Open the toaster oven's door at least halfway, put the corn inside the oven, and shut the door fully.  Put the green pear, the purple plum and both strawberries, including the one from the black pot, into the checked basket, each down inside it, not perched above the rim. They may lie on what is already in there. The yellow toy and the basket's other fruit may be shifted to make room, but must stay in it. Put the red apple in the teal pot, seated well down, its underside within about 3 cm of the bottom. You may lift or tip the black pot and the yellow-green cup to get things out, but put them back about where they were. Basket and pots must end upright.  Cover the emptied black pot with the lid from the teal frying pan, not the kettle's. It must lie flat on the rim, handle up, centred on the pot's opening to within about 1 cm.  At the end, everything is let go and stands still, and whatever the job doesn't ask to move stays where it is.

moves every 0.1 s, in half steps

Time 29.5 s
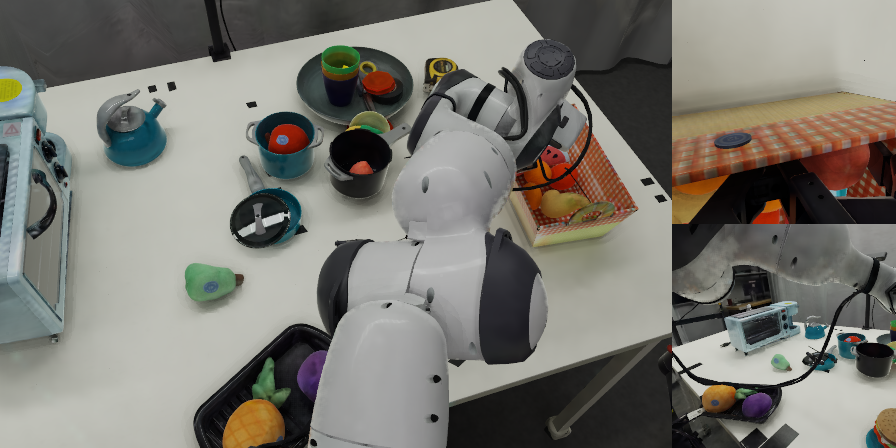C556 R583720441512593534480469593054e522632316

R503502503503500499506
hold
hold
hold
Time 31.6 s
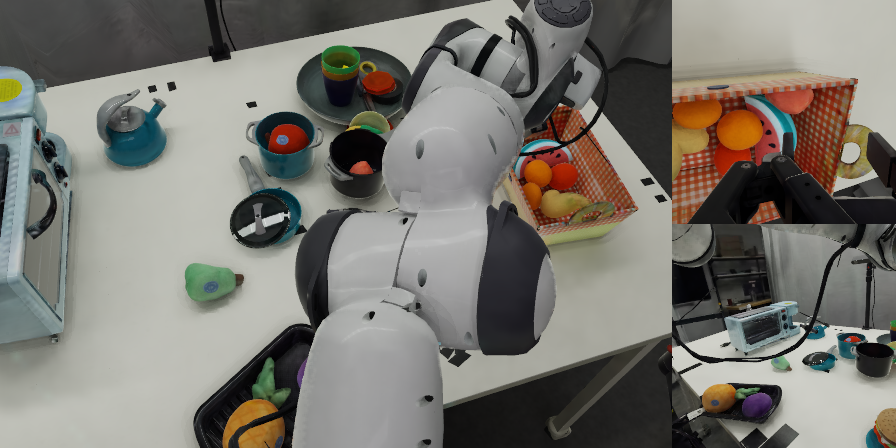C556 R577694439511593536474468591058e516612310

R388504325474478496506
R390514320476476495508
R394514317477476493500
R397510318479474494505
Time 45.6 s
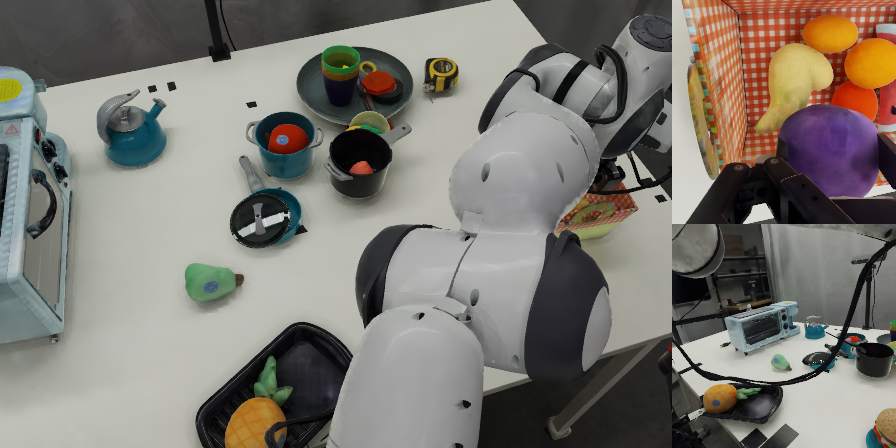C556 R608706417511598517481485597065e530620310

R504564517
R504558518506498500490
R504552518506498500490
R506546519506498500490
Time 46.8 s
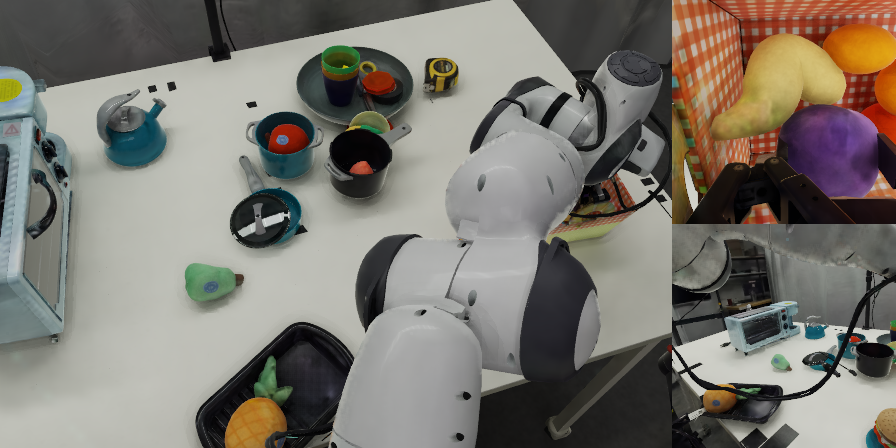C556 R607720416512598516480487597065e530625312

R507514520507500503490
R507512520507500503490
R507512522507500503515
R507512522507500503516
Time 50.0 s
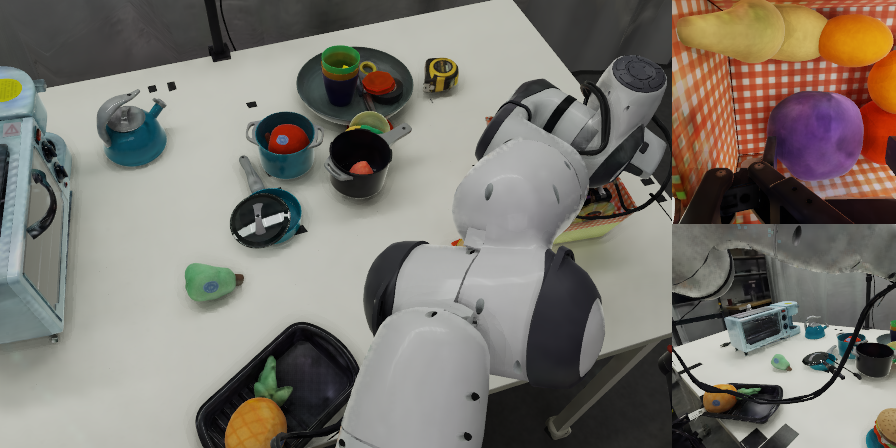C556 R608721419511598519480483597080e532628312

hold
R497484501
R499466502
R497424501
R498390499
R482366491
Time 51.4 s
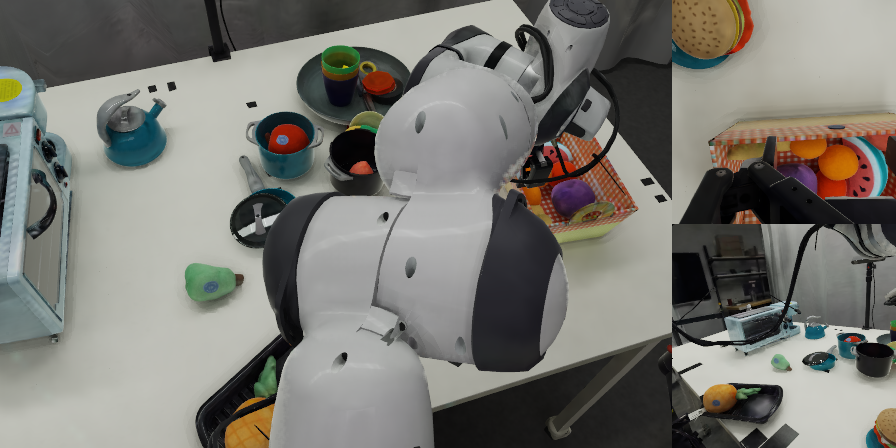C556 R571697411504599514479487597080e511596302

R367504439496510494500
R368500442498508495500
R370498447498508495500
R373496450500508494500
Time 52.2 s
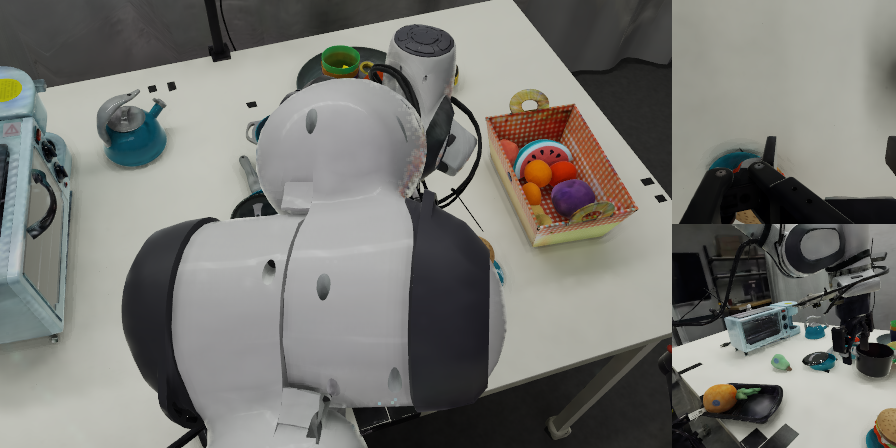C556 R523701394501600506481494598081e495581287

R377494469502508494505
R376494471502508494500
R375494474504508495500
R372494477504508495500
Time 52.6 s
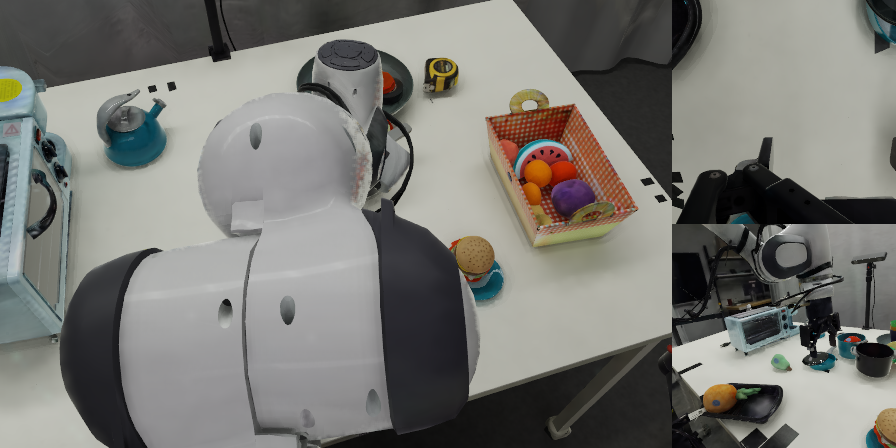C556 R501702386500600502481498598085e491578281

R370496481504510495500
R370496483504510495500
R371496486506510496500
R371496486506508496500
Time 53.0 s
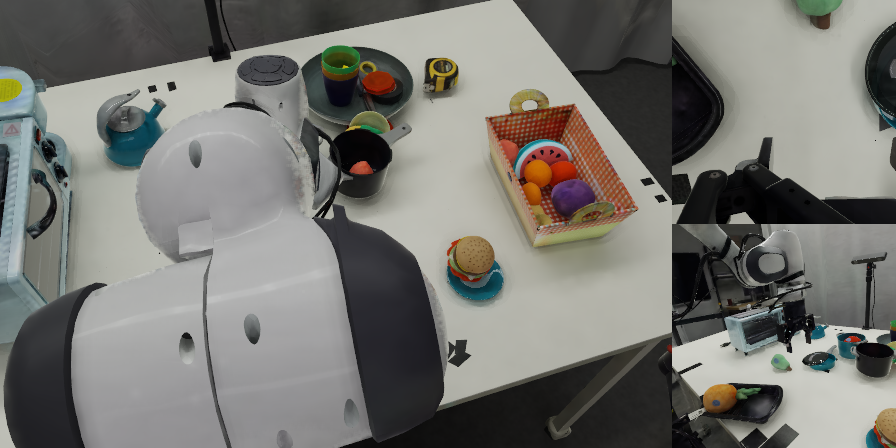C556 R478704379499600500482500598085e486577277

R373496486503508497500
R381496492505510498500
R389496494503510497500
R408496500503510497500
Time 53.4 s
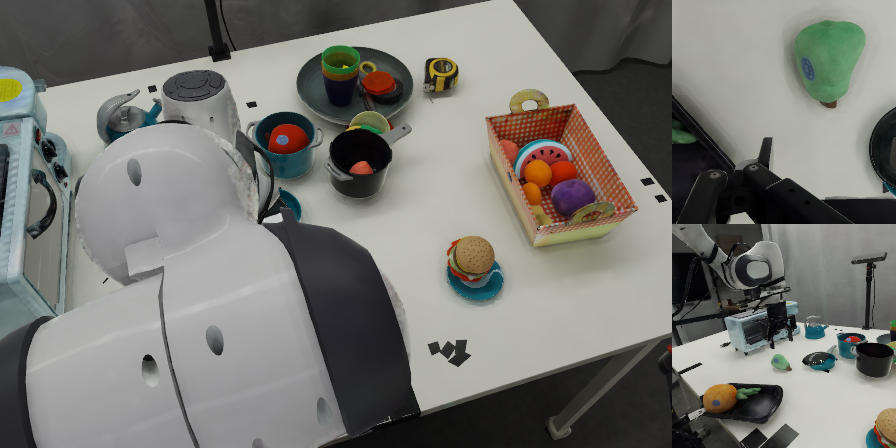C556 R457705373498600498482501598085e482576275

R421496505504510495500
R439496514504510495500
R454496519504508495500
R475496527504508495500
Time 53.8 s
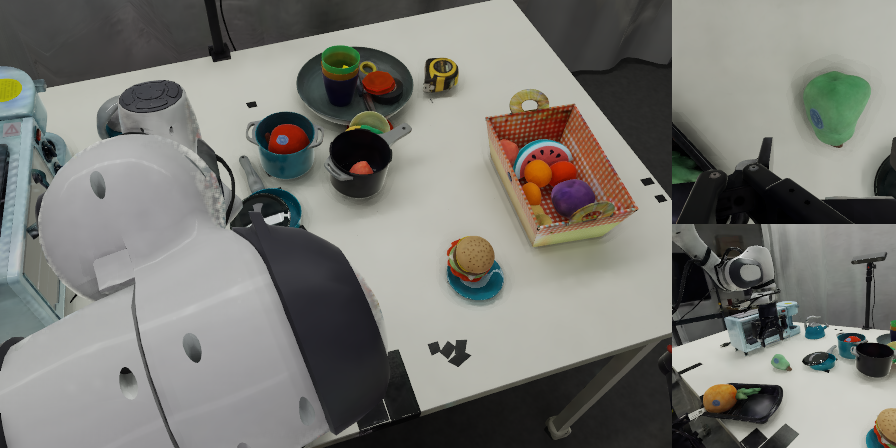C556 R447705368497600497482502598085e480576274

R489494534504508495500
R499494538504510495500
R500494540506510496500
R500494540506508496500
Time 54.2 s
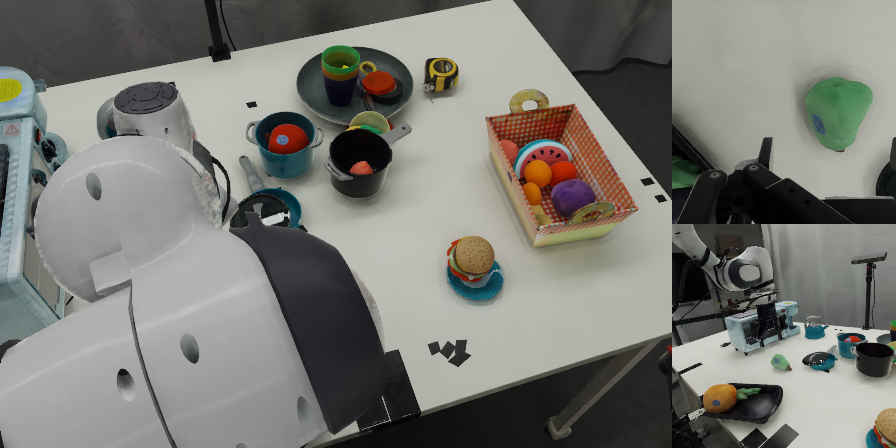C556 R446705368497600497483502598085e479577274

R500494540506508496500
R502496539504506495500
R503500531504504495500
R505502521
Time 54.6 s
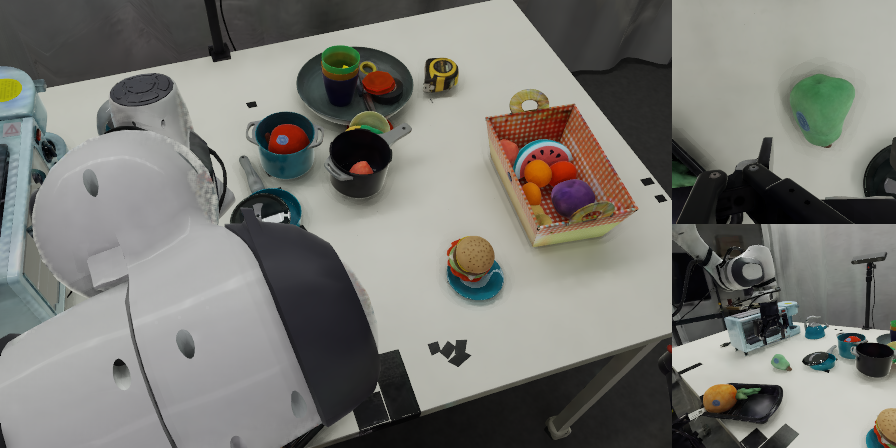C556 R446705372498600499486500599085e479577275

R503502510
hold
hold
R501496496
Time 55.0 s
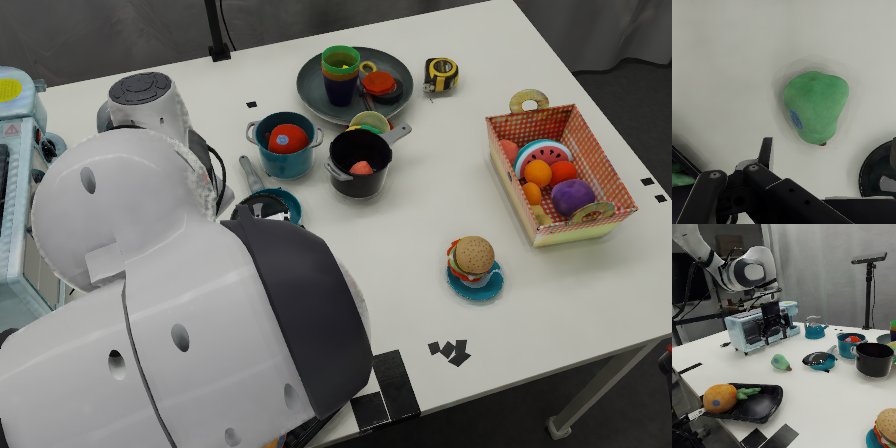C556 R446705374499600500486500599085e478578276

R500496496
R500496496
R500496496
R500496496
R500496496
R500496496
R500496496
R501496496
R501498496
R501500496
R501500496
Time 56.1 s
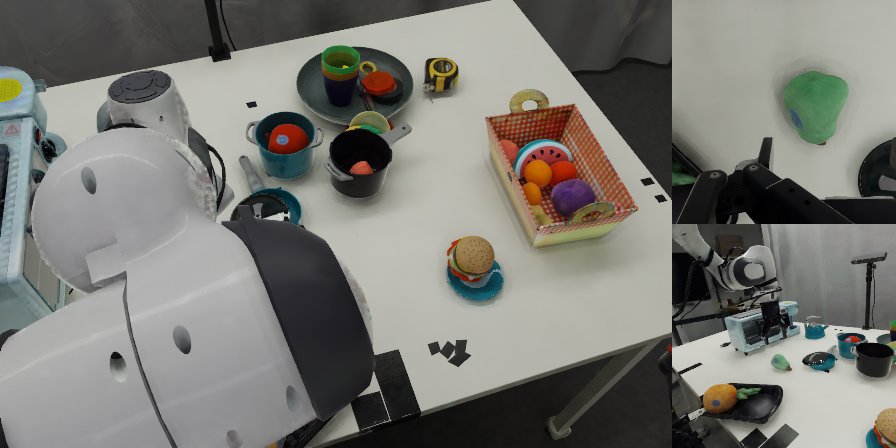C556 R446705373499600500486500599085e478578276

R501502496
R501502496
R499518497500508500500
R494534500500514500500
R489562502500524500500
R482586508502530501500
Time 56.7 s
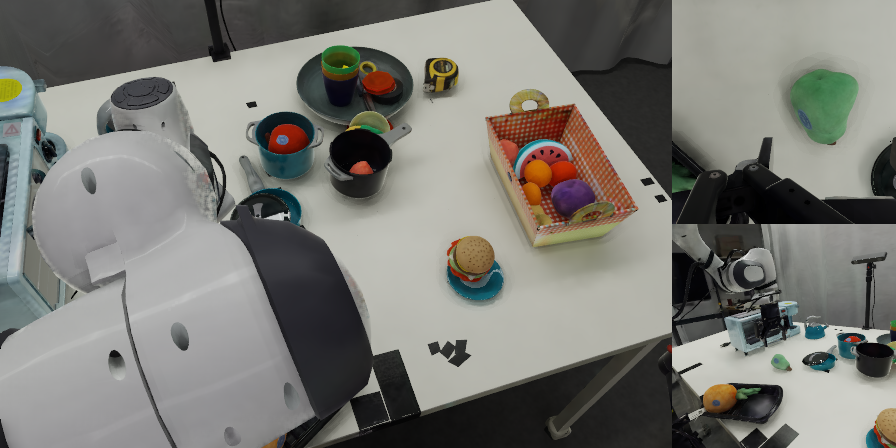C556 R447708372500600498492502600085e477579277

R478580513504526501500
R477584517503520503500
R478578518503514503500
R480568520505512504500
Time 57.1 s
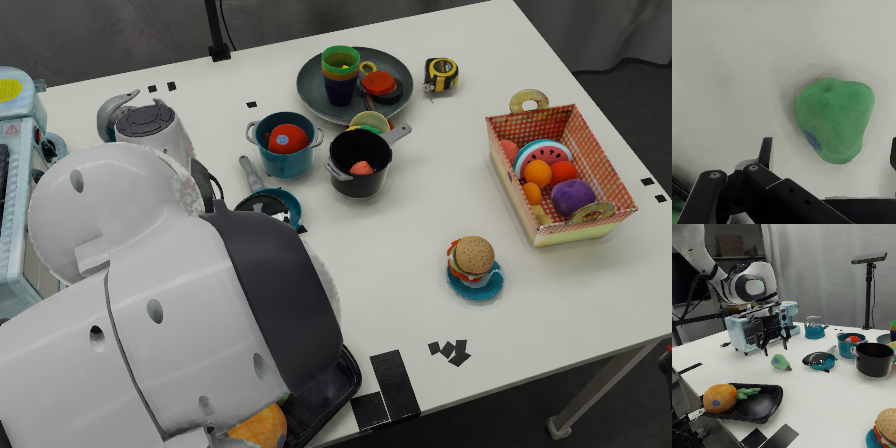C556 R446718371501600498500502600085e474582281

R481562521505510504500
R481554521505508504500
R483548522504506506500
R483542522502506505500
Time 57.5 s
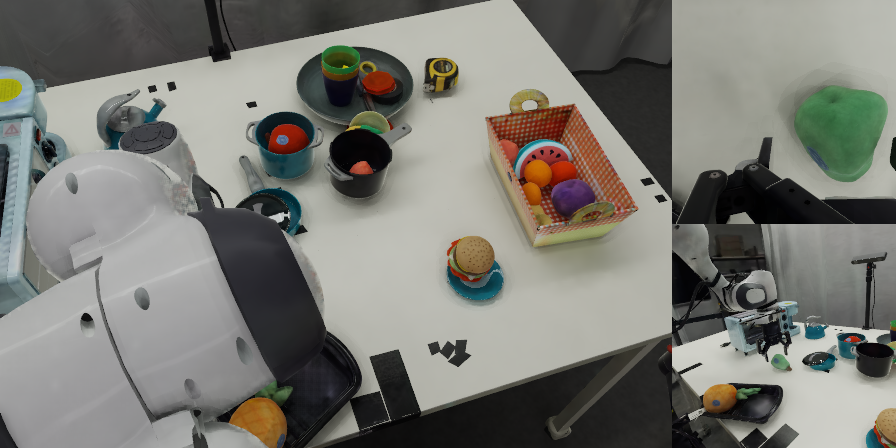C556 R446724371501600498501502600085e472585283

R485538522502506505500
R485532524504504506500
R484532526504504506500
R485534524504504506500
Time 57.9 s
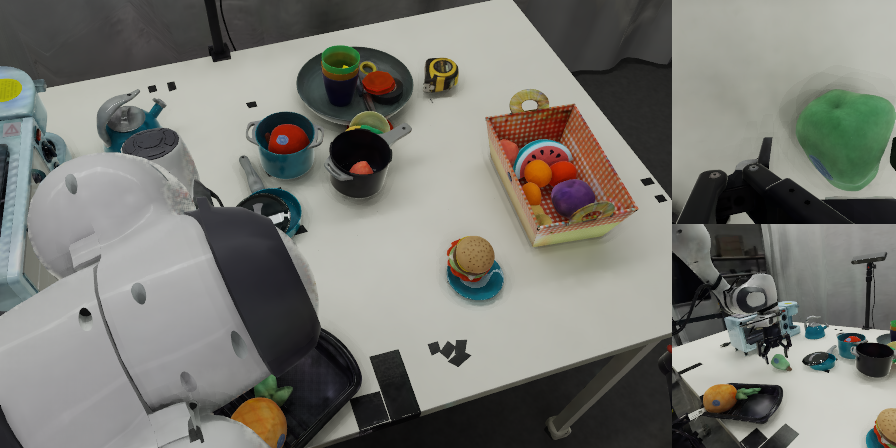C556 R445726371501600498502502600085e471586284

R485534524504504506500
R486530525502504505500
R486526525502504505500
R486522525504502506500
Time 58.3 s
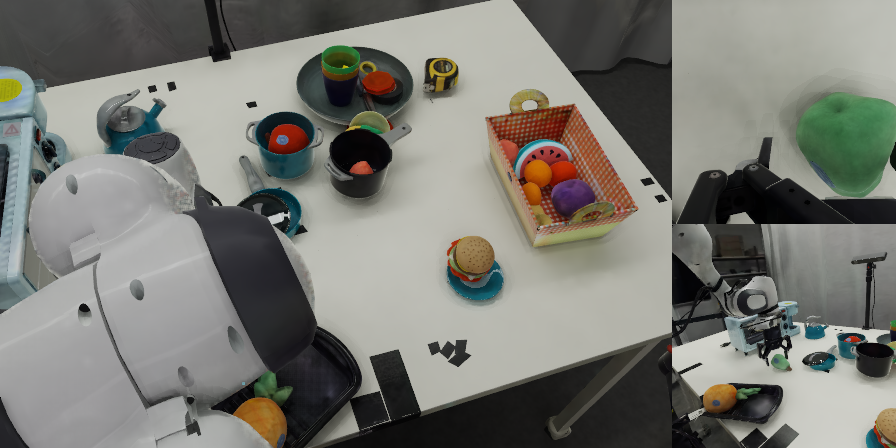C556 R445728371501600498502502600085e470587285

R485518524504502506500
R485518522504502506460
R485518522502502505460
R489516519503502503460
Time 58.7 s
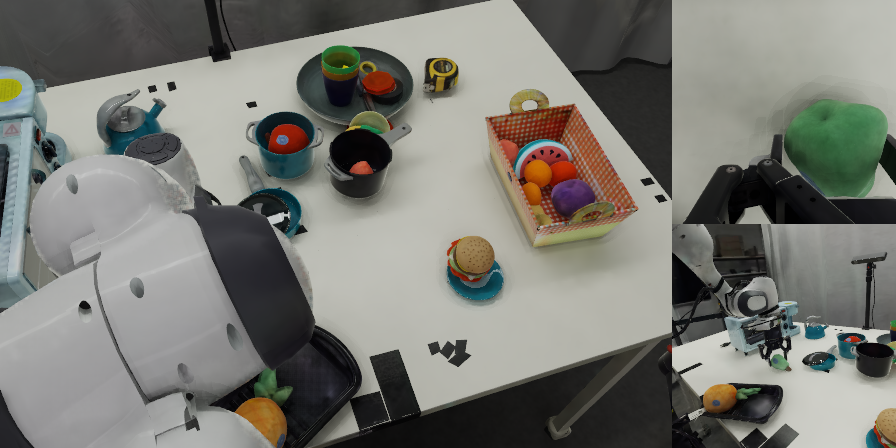C556 R444729372500600499504501600066e470588286

R494514515501500503460
R496508509502498501460
R499506504500498500460
R500504500500498500460
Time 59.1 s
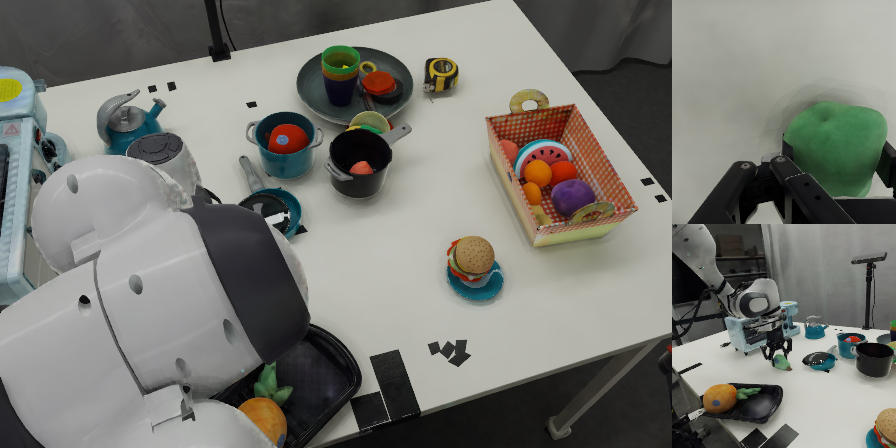C556 R443730374499600500503500600058e469590287

R501502498500500500460
R501502496
R501502496
R501502496
R501502496
R501502496
R501502496
R501502496
R501502496
R501502496
R501502496
R501502496
R501502496
R501482496
R501464496
R501420496
R502376494
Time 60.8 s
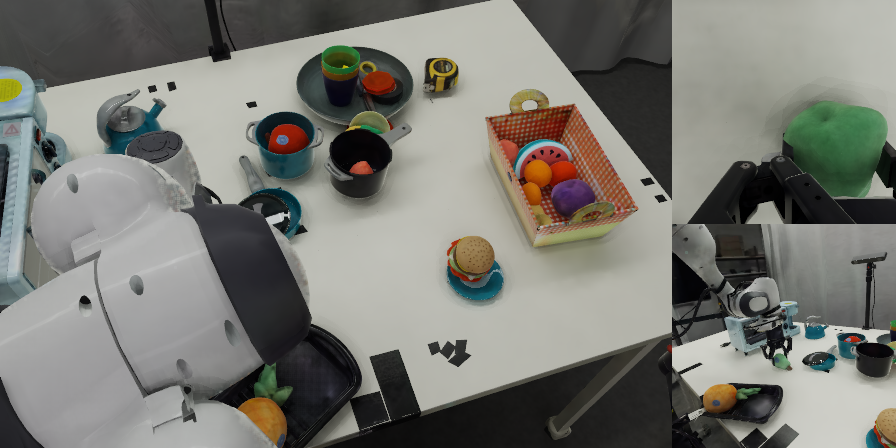C556 R443728375498600501503499600058e470588286

R508334495
R516306491
R552310494497500497490
R582328497
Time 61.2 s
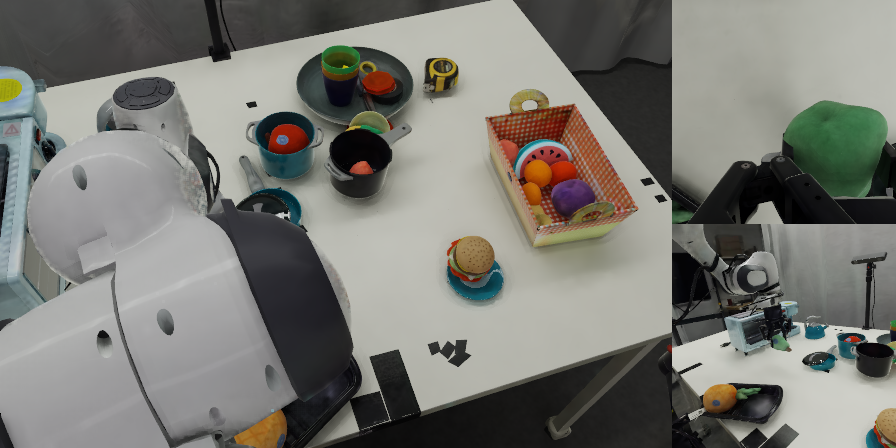C556 R444706377496600501502499600058e476580279

R626378505498500495490
R653422513496496492490
R670460515496492492490
R674482514496492494490
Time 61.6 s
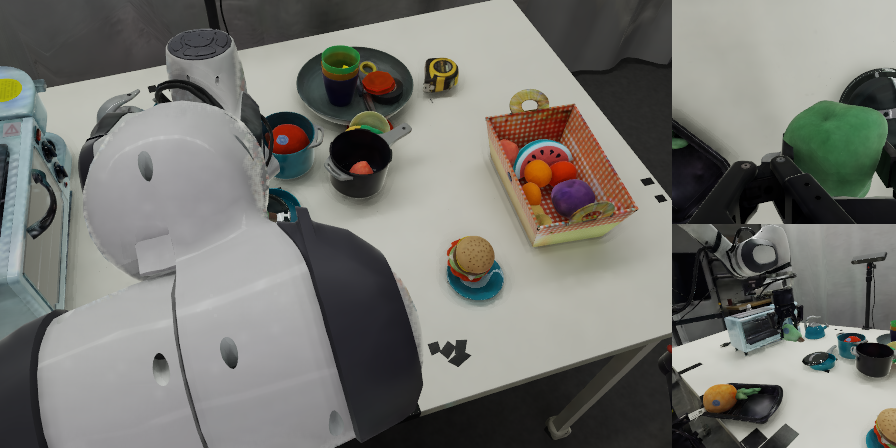C556 R464695382497600502501498600058e484576276

R672488514496490494490
R667488516495490496490
R662488518497490497490
R656488522496492499490
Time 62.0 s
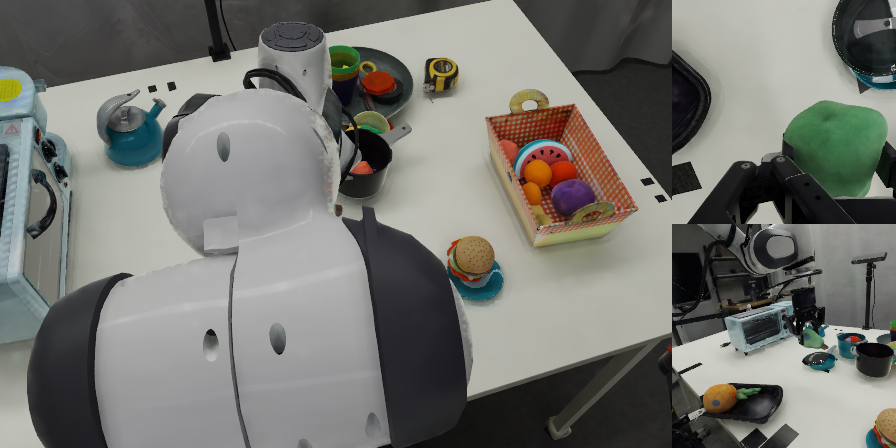C556 R490696386499600501497499600058e490576278

R654490528496492499490
R651490536496492499490
R650490537496492500490
R652490540494492500490
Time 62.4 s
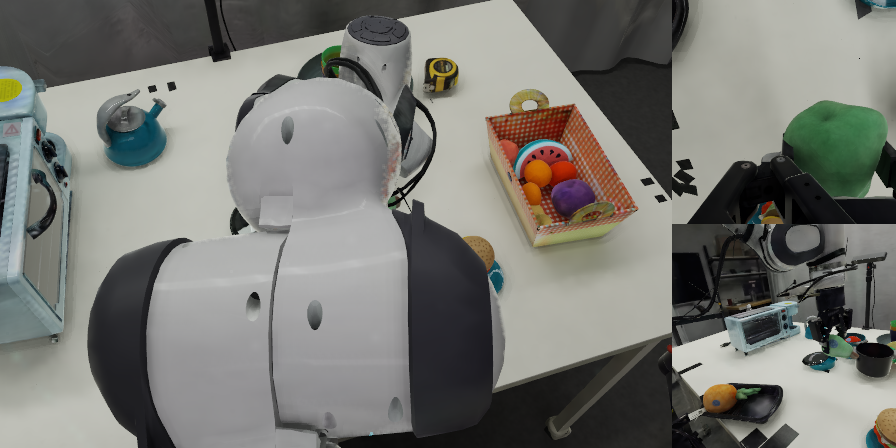C556 R514697391499600502493498600058e495579283

R652490540494492500490
R653490543494492500490
R653490543496492500490
R653490543496492500490
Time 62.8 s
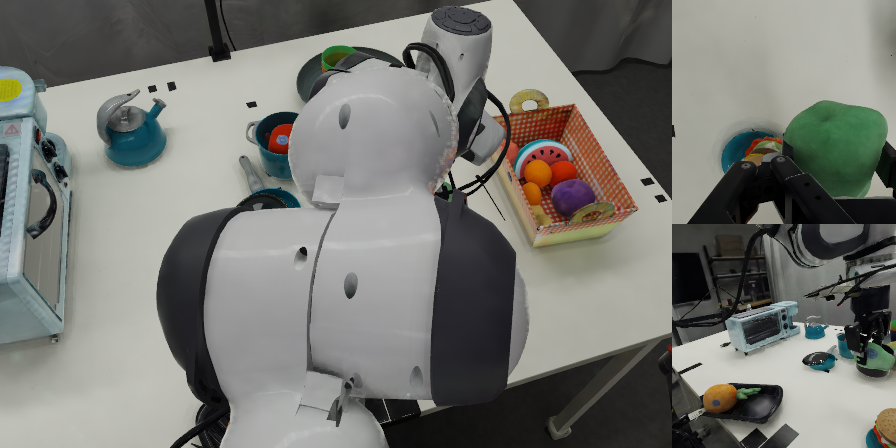C556 R538698396499600502490498599058e501584291

R654488545496492500490
R651488546496492500490
R651488548496492500490
R648490549496492500490
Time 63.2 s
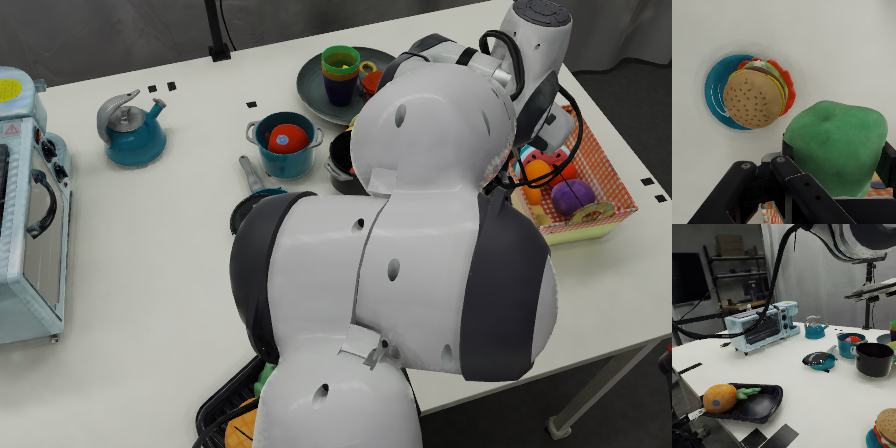C556 R562699401499600502487498599058e510593299

R638490548496492500490
R630488547496492500490
R610486543496492500490
R594484540496492500490
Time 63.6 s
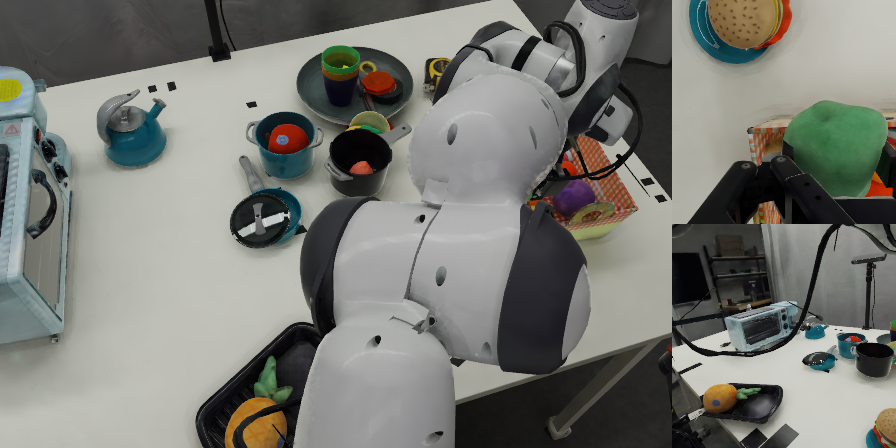C556 R582700406499600501484499599058e520604305

R570482535496494500490
R555482529
R530480522
R513476516
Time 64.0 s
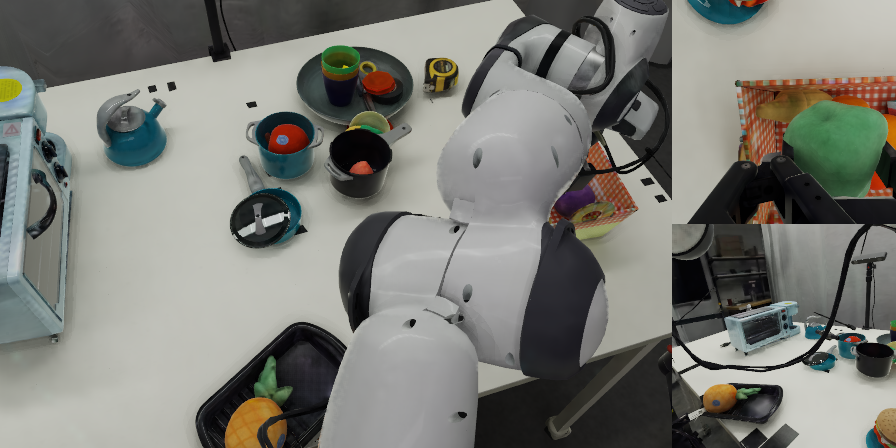C556 R591701409499600501482499598058e527613308

R501474509
R496472505
R496470500
R496472499
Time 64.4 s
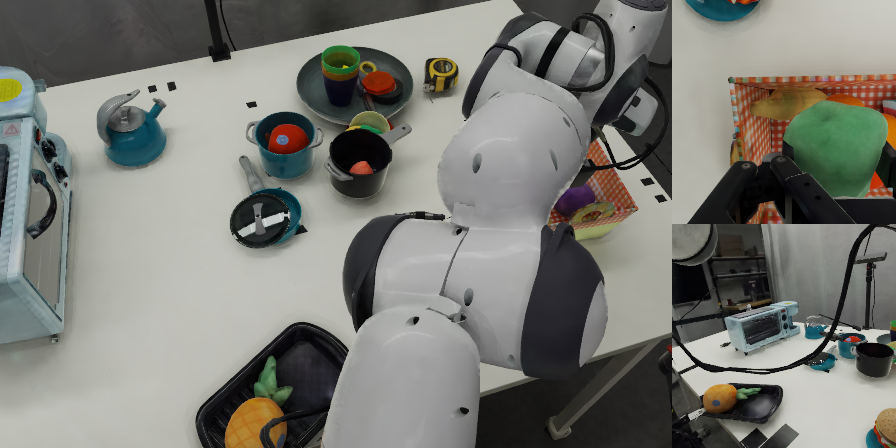C556 R590700411499600501481499598058e527615309

R499476497
R501484496
R504492495
R504498495
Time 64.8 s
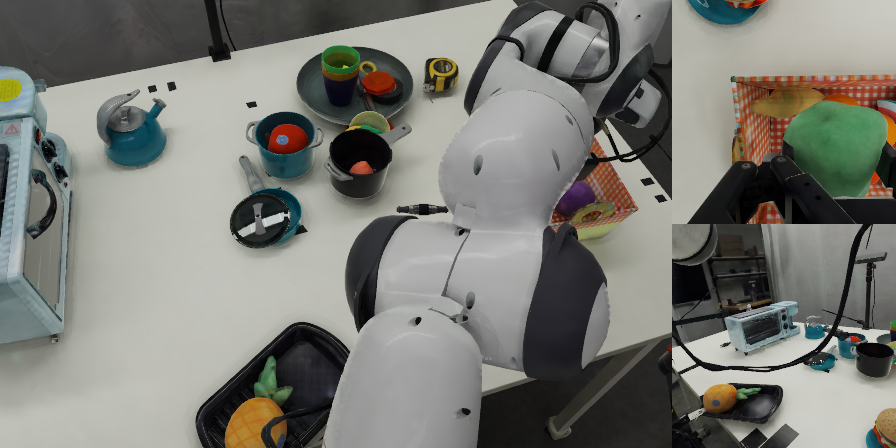C556 R590698411498600500481500598058e528615309

R504502495
R504502495
R503502497
R503502497
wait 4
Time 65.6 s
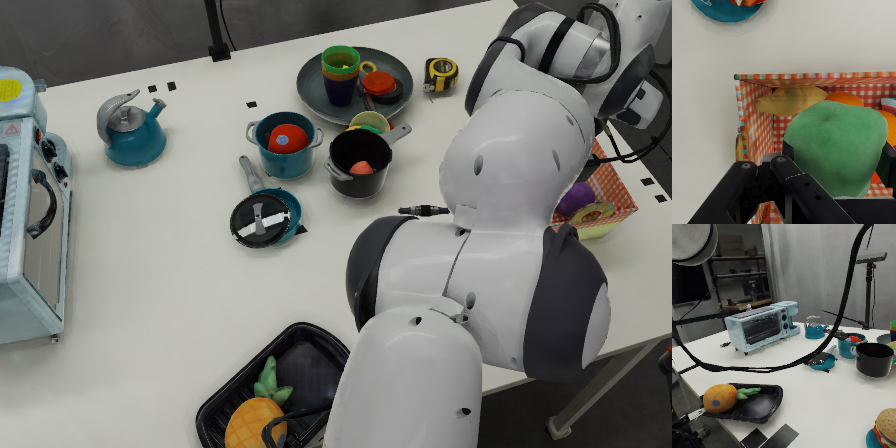C556 R591698410498600499481500598058e528615309

hold
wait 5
R501512509503500499490
R500524517506500496490
R502546529510500495490
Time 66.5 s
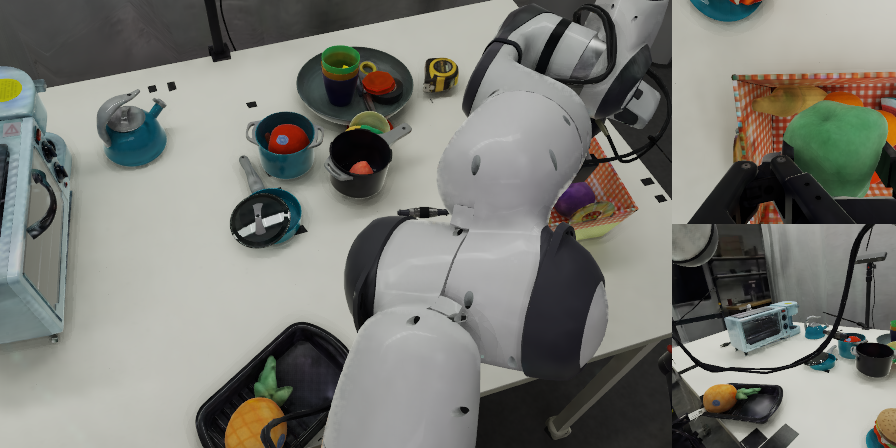C556 R591699411500600500481500598058e528616309

R504564536513500494490
R502556529510500495490
R498556523509500499490
R496552518508500501490
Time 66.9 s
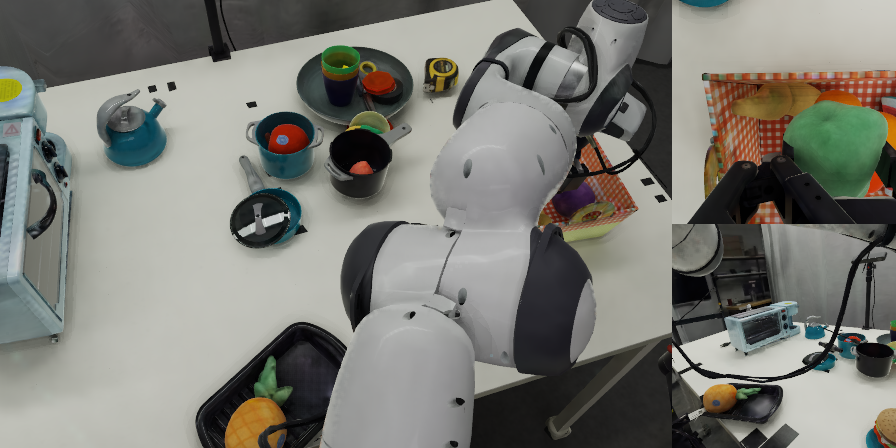C556 R592708414504600502481499598058e527619311

R496546516509500504490
R495542513509502504490
R493536512509502505490
R491530512507502505490
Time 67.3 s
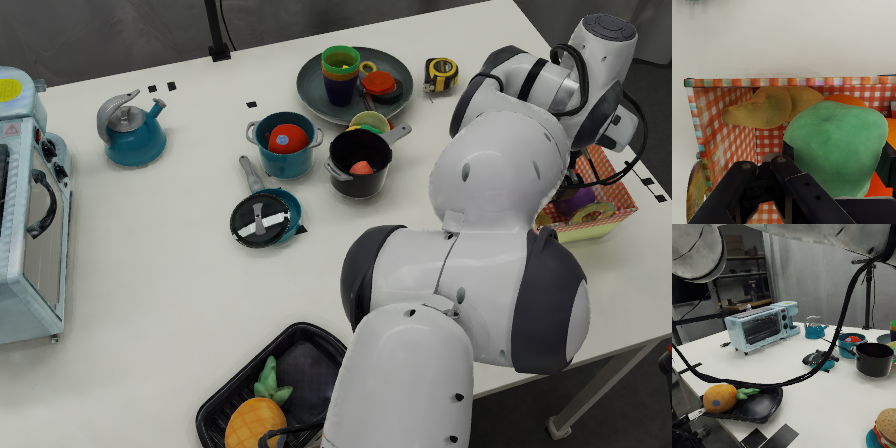C556 R592714414505600502481499598057e527622312

R491524512509502505490
R491522512509502505490
R491522512508502507490
R491522512508502507490
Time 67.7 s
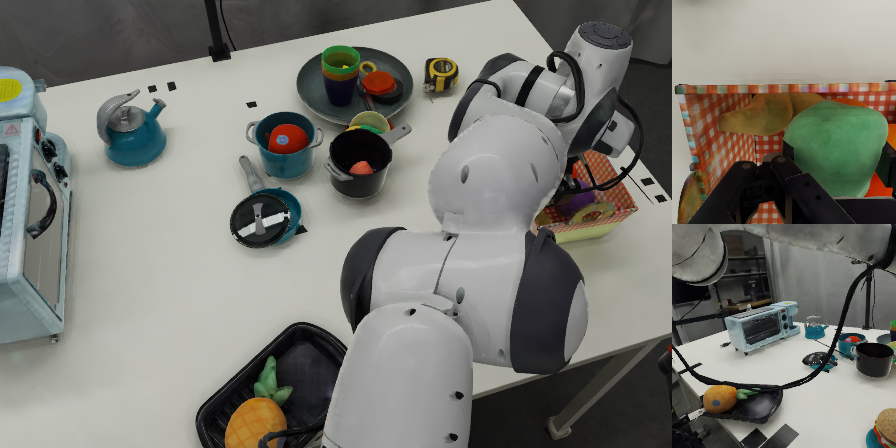C556 R592717414505600502481499598057e527623312

R491520512508502507490
R493514512508502507490
R493510512508502507490
R492508514509502505490
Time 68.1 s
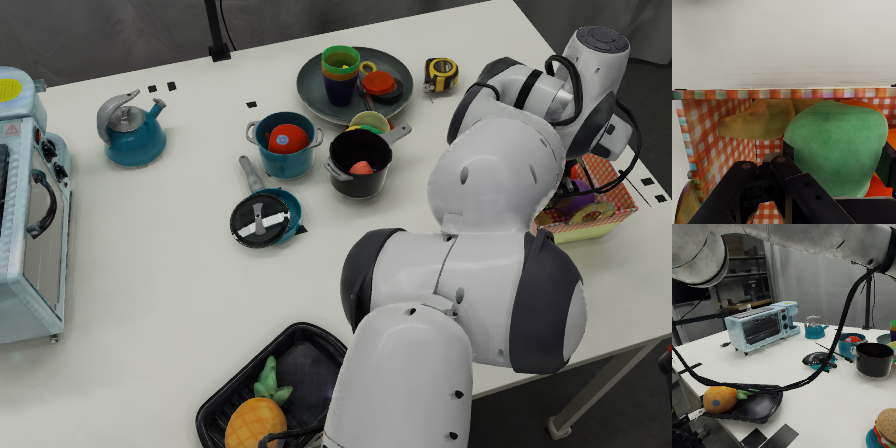C556 R592718414505600502481499598057e527624312

R492506514509502505490
R492506514509502505514
R495504509506502507514
R499504504504500506514
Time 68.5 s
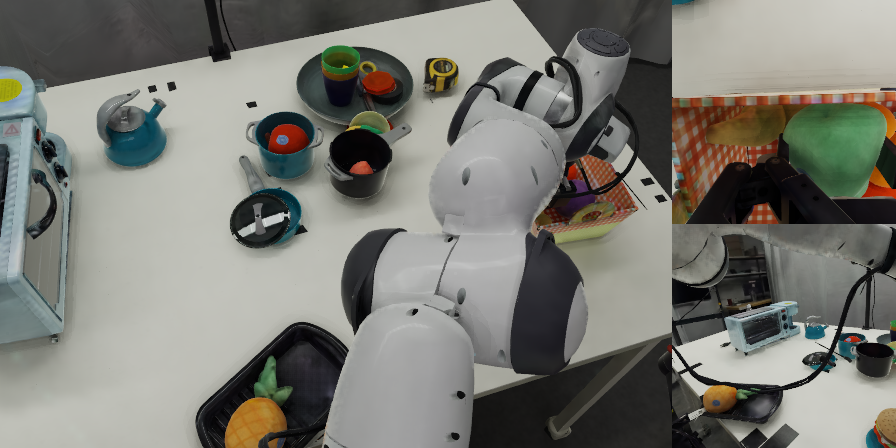C556 R591719416503600505482496598067e527624312

R499500502503500503508
R500500500
hold
hold
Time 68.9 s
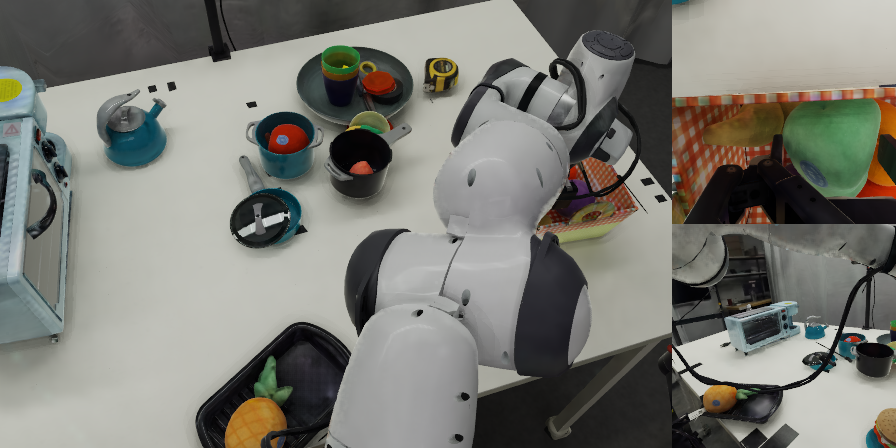C556 R591719416502600506483495598071e528624312

hold
hold
hold
hold
